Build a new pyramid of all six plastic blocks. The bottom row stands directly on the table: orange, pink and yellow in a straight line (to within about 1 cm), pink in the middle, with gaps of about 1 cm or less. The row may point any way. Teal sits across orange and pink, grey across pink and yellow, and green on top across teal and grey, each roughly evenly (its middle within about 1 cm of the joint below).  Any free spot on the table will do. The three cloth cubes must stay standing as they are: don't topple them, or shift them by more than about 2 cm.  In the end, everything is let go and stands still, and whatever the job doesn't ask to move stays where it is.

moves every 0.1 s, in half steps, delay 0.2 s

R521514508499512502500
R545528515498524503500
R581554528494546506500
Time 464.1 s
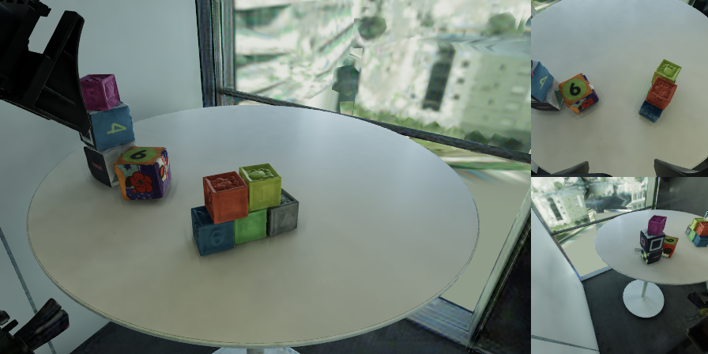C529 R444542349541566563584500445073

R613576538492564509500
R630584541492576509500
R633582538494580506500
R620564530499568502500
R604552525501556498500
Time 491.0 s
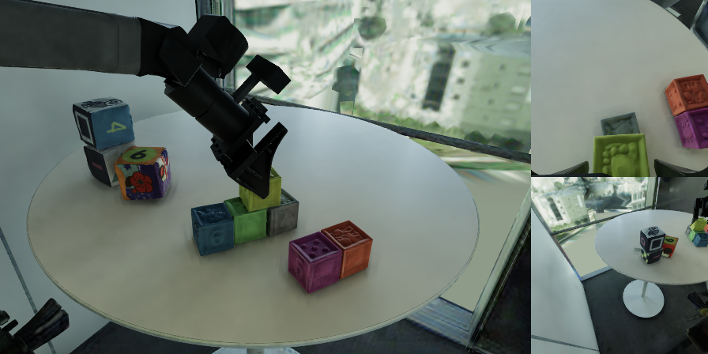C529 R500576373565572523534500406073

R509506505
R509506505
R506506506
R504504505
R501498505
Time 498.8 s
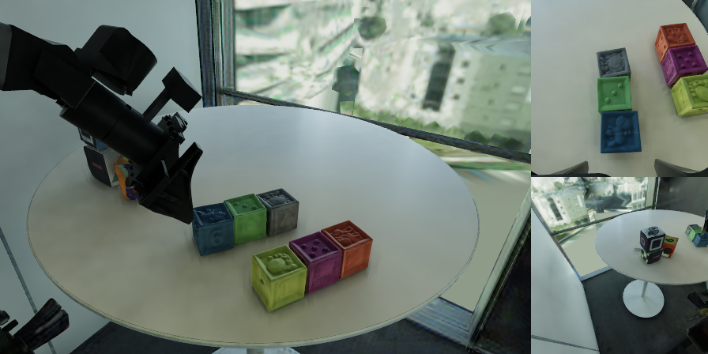C529 R473578359565572526537500407074

R513520506
R531538511
R542550519
R551544524
R551522524508496495500
R549502527511494493500
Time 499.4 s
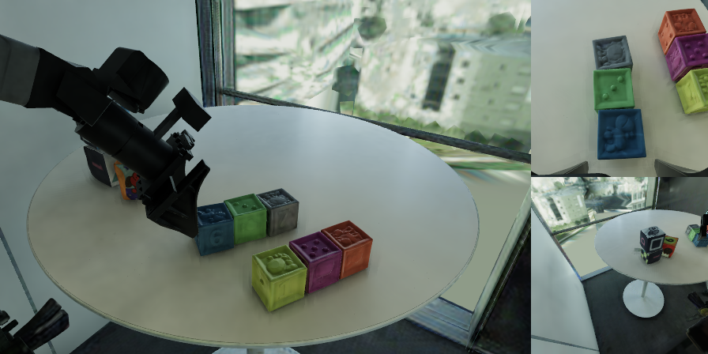C529 R475589360562575521536496407074

R544488529512494491500
R538484530512494491500
R529482525511494493500
R524482519509494494500
R520482514508494495500
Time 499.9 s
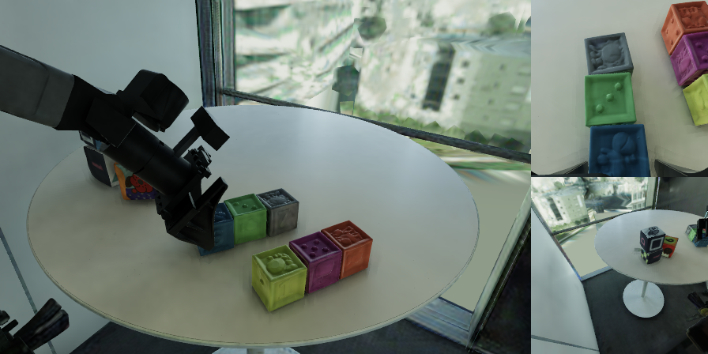C529 R480593362563574522536497407074

R518482513508494495500
R519482511507496497500
R517484510507496497500
R515484509505496496500
R509490508
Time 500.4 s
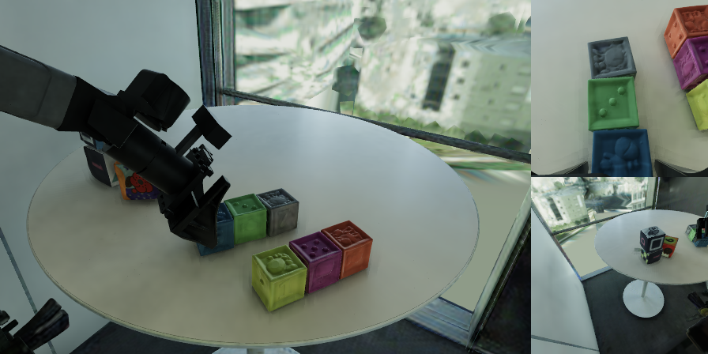C529 R481592362564573524537498407074

R501496505
R501498503
hold
hold
hold
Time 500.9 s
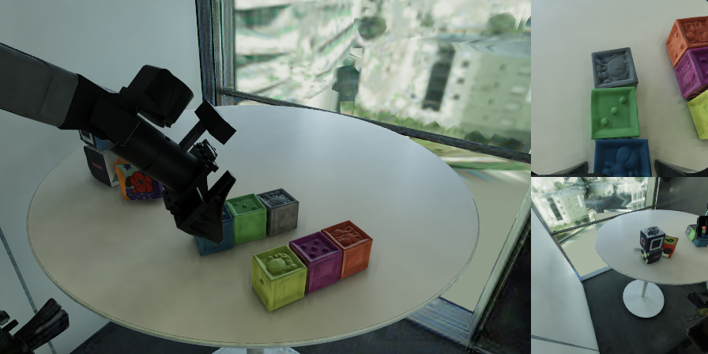C529 R482590363564572526539499408074

R500500500500502500460
R500498500500502500460
R500498500500502500473
R498500499500502500488
R498500499500502500489
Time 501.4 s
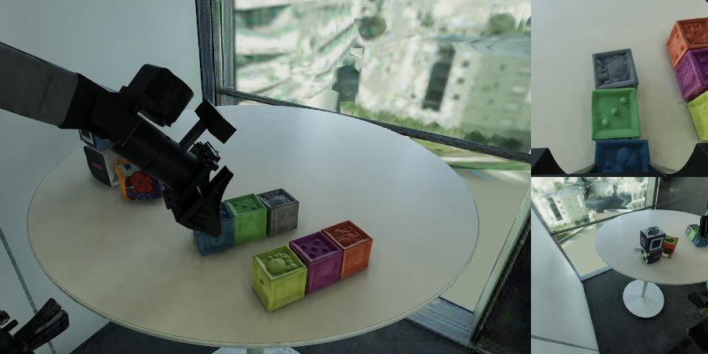C529 R482590364564572526539499408045

R499498497500502500489
R492476493
R485452491
R483406482500498500490
R481360474
R524346463504494498490
R567358454505490496490
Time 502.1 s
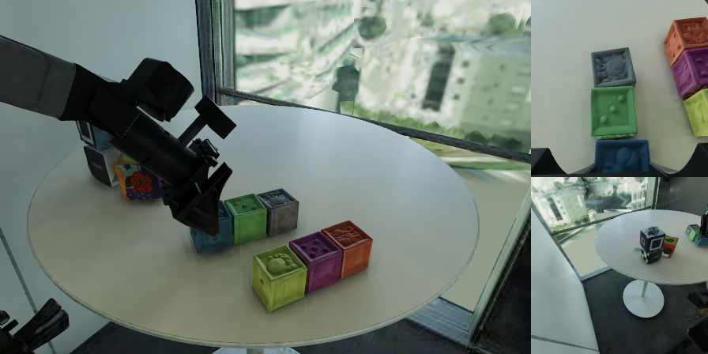C529 R481584362563574525539498408045

R610420442500488500490
R626484434492486505490
R624538449487482511490
R617566465486476515490
R596558476489476514490
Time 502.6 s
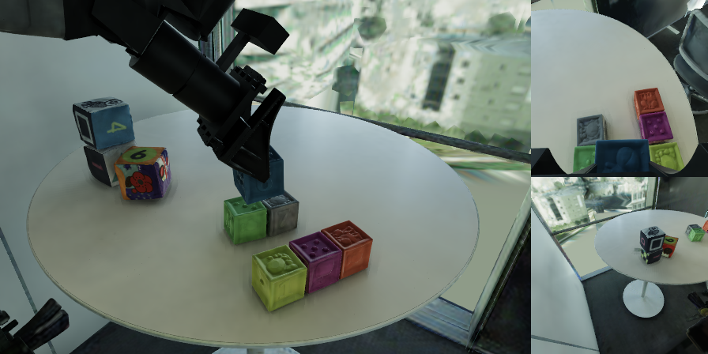C529 R507562353569567529538501407045

R581536486495476509490
R555520494497480505490
R540518499498484503490
R516526505498488503490
R503538507497490505490
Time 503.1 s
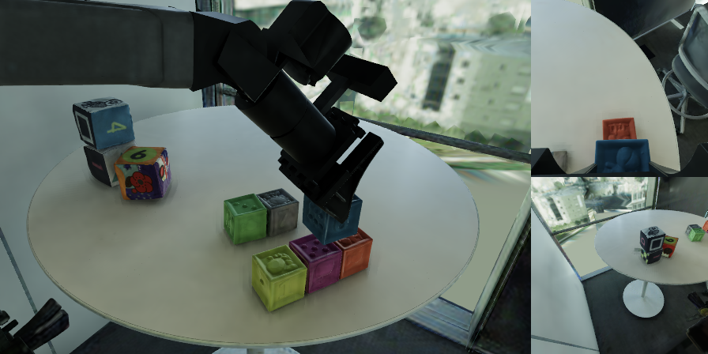C529 R527570348564570531544500410045

R495538504496492507490
R497538505497494505490
R498532503498494503490
R496524502
R496520502
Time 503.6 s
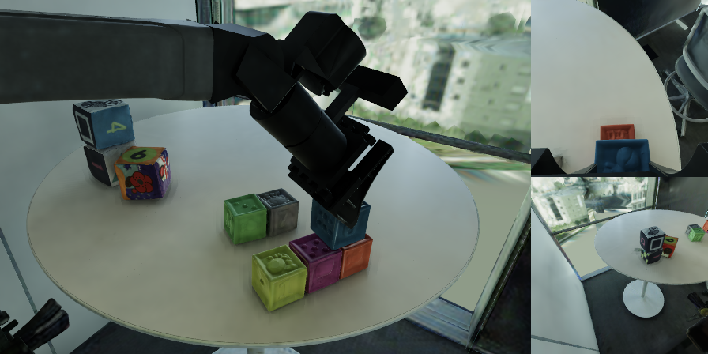C529 R528574349562572532546500411045

R495518504
R496514502
R496514502
R497512501
R496506502
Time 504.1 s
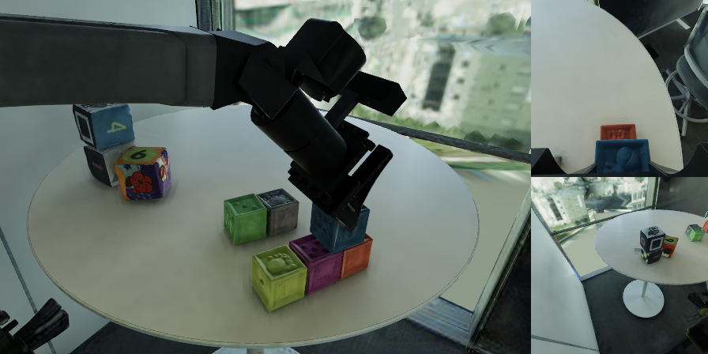C529 R528575349561572533547500412045

hold
hold
hold
hold
hold
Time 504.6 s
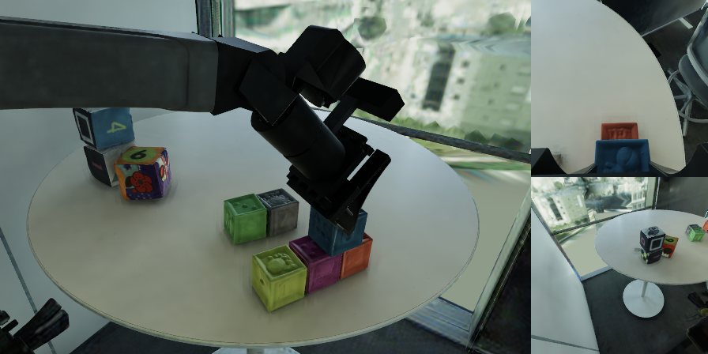C529 R527577349561572534548500412045

R500502500
R499504502
R499504502500502500529
R499504502500502500529
R497502501499502502522
hold
R490474497
R483450494
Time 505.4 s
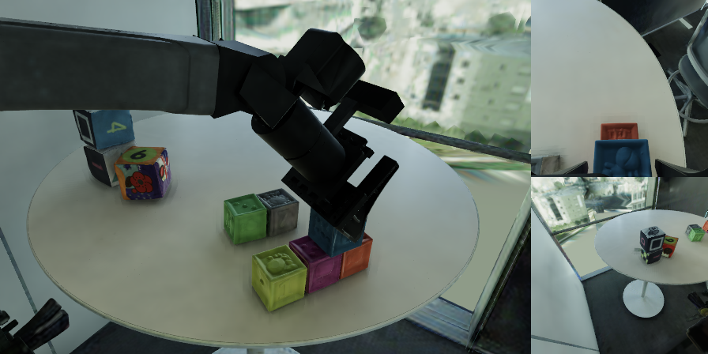C529 R528577349561572534548500412075

R461404491
R445364490500500500500
R409390522
R379422553503498499500
R368490579
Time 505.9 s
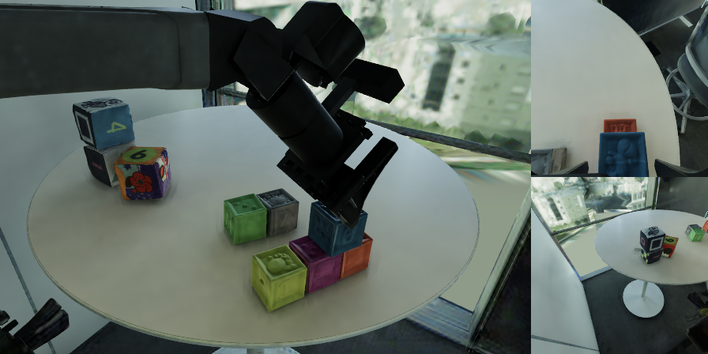C529 R524567349560572533549500413074

R387546595502500501500
R431568580
R463562557502510497500
R490532540505512491500
R507514530509514489500
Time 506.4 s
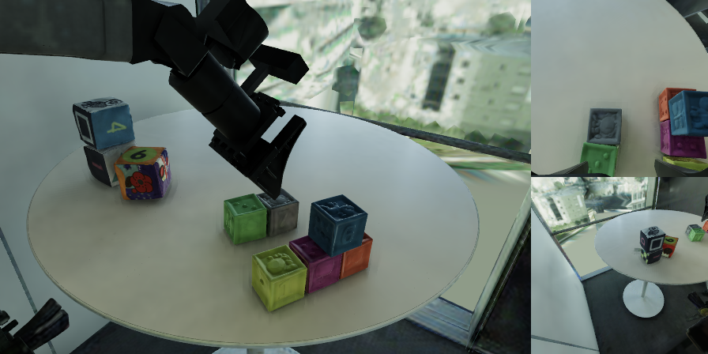C529 R498575366554576536556500417074

R512514523507512492500
R509518520503510495500
R505516515502506497500
R504518509
R502518504
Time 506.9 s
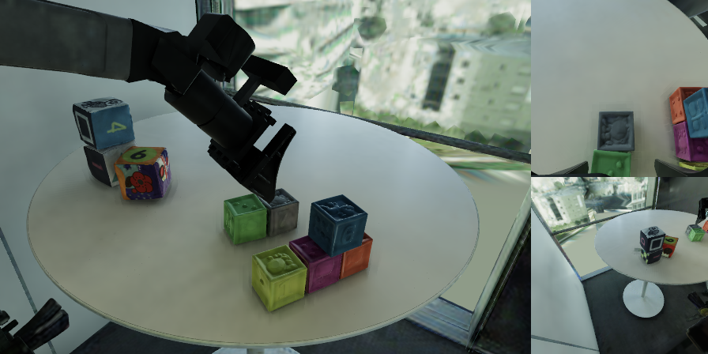C529 R500576370559572536552500415074

R501516503499506502500
R500518500498506503500
R499518502498506503500
R497516501
R497508501
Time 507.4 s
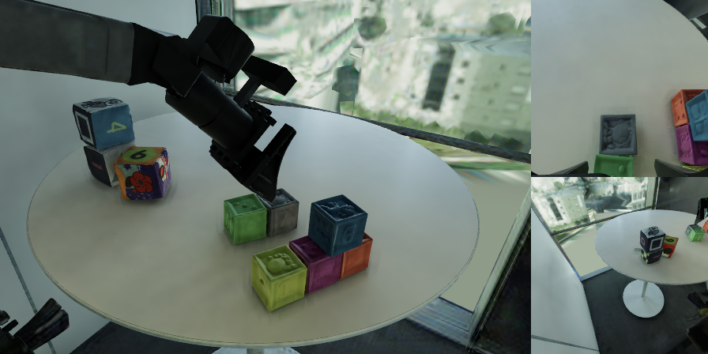C529 R500577370560572536551500414074

hold
R498496499
hold
R498496499
hold
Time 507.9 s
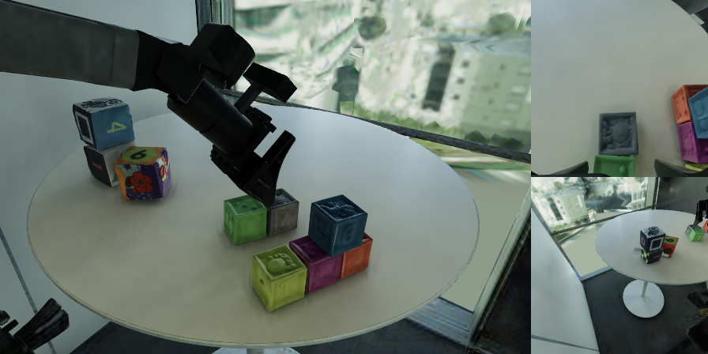C529 R500579370560573534550500413074

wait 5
R500496500
R502496501
R502496501
R502494501
R502494501
R502494501
R502494501
R516514512
R532532521
R542548528
R543566526
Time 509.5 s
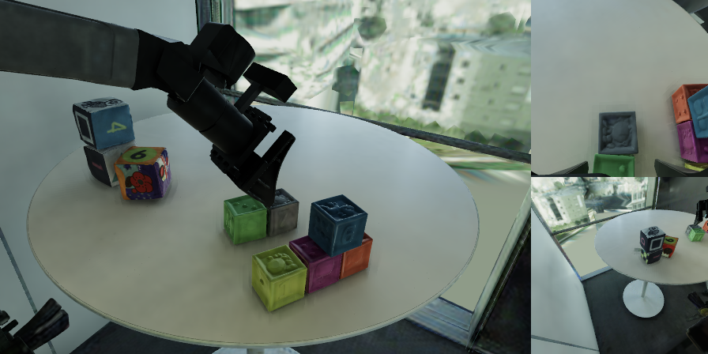C529 R501578372560572535550500413074

R536564517
R533548515
R528528515
R528516515503498495500
R523512509503498495500
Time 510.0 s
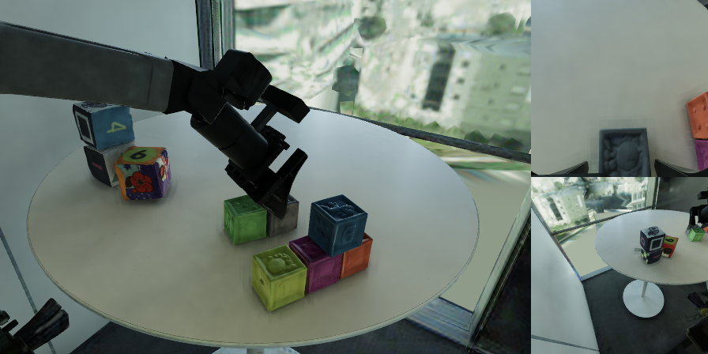C529 R505588376558574533550500413074

R519514504
R515516502
R514518499
R513518498
R511516497
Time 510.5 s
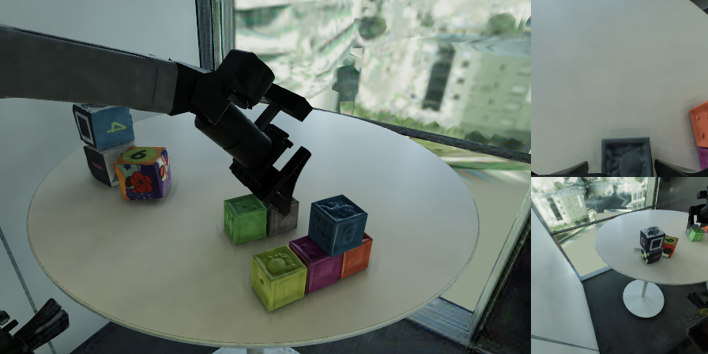C529 R507587377560572535550500413074

R508510498
R504506498
hold
hold
hold
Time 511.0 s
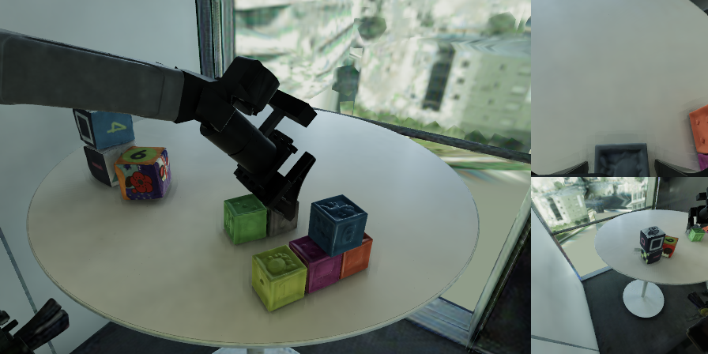C529 R509589377560572534550499413074

R496502500
R496502500
R496502500
R496502500
hold
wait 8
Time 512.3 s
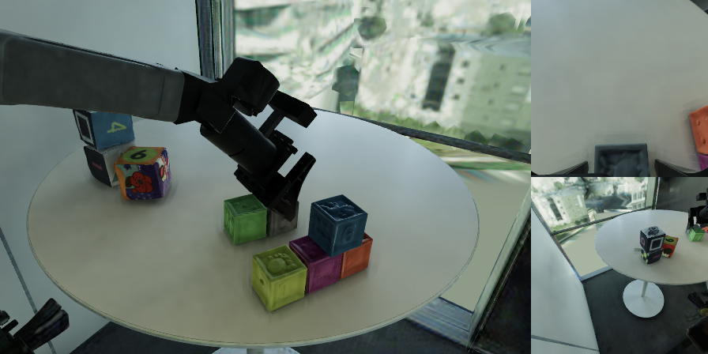C529 R509590377560572534550499413074

R500498500500500500460
R500498500500500500460
R500498500500500500473
R500498500500500500489
R501496498500500500489
R501496498500500500489
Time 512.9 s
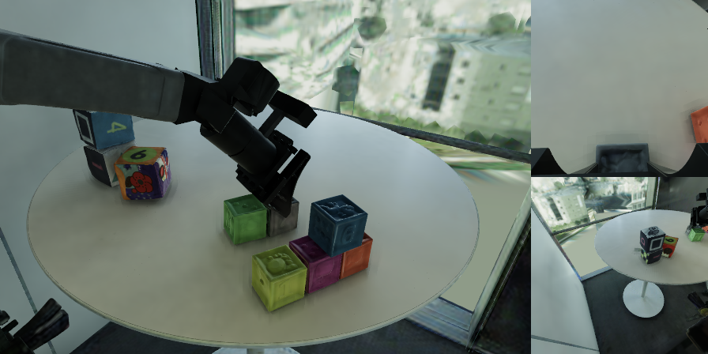C529 R509590377560572535551500414045

R500472500
R499446502
R499400490
R502360485
R497350451503502499490
R489356414
R480392367
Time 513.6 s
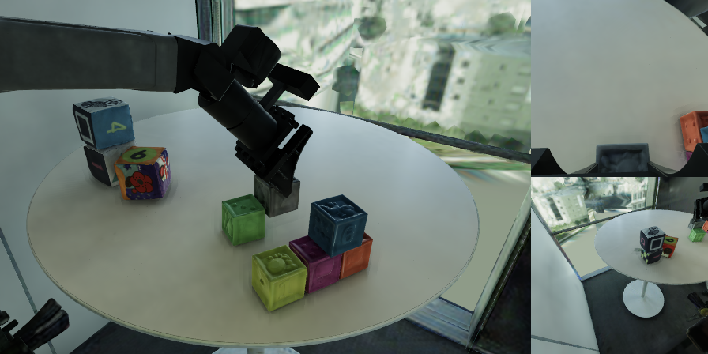C529 R509573377561571536551501414045

R477406344
R487444340498500499490
R503474355501498494490
R525518412502496492490
R544546466503494490490
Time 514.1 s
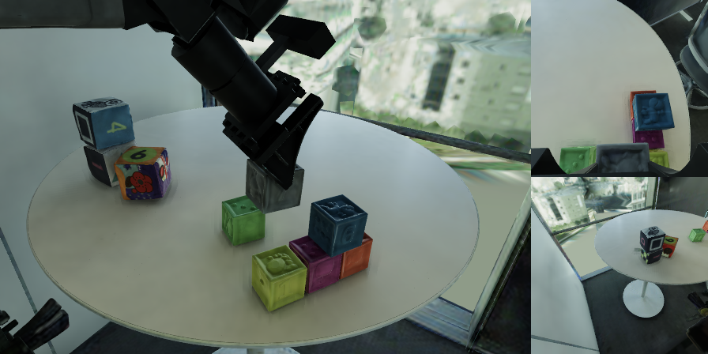C529 R506561346558575530546500411045

R553542509506492487490
R546538532508490486490
R541532532507492488490
R534526525503494490490
R530518520503496490490
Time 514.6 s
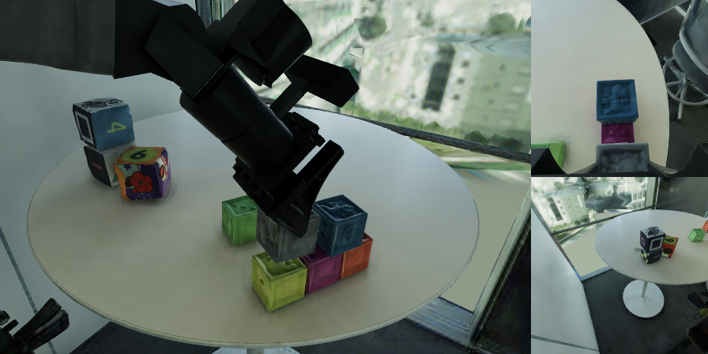C529 R511571340559575531546501411045

R527512517502496492490
R521504515502496492490
R516502512501496494490
R514498511501498494490
R514496511504498493490
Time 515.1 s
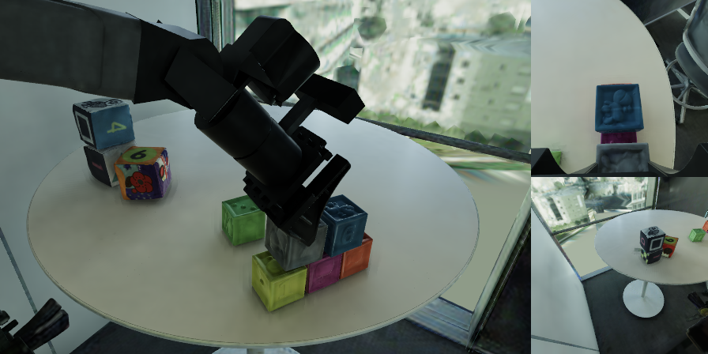C529 R514575341559574532547500412045

R514496511504498493490
R513496510503498495490
R509498508
R507502504
R505500503
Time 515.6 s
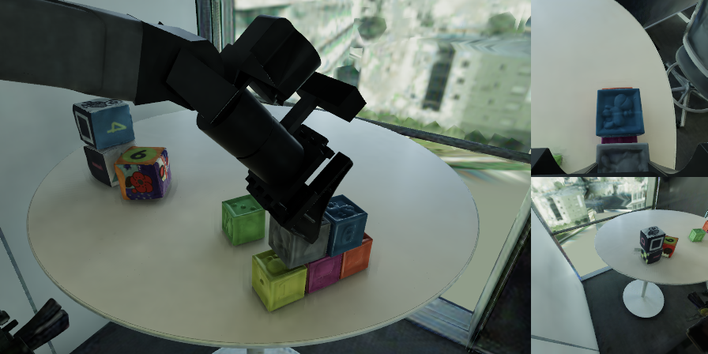C529 R515574342560573533547501412045

R503494502
R503492502
R502492501
R502492501
R502492501
R502492501
R502492501
R500494500
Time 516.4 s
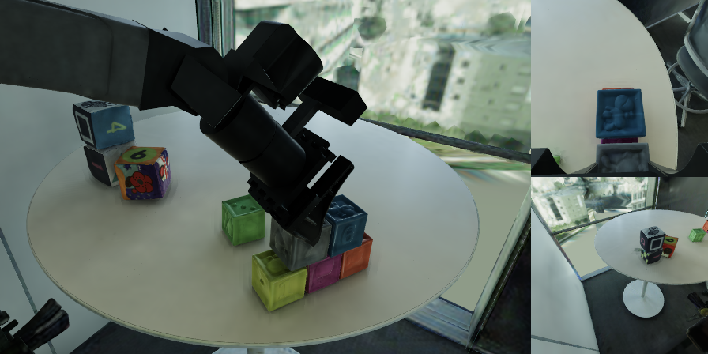C529 R515575343560573533548501412045

hold
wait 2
R499504502
R499510502
R499510502500500500529
R499510502500500500529
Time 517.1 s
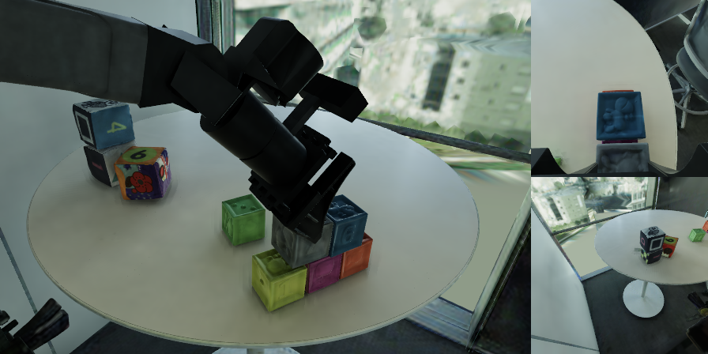C529 R515574343560572533548501412045

R497512501500500500522
R494512499
R477492491
R462468482
R430420472
